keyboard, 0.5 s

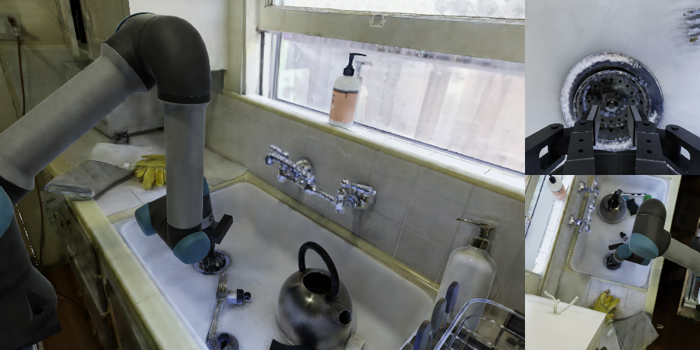R -134 688 777, 9 98 16, -34 18 -92, 28. Camera 534, 2 45 89, 100 -5 0

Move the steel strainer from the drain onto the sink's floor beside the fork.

> d1 f7 w1 x1
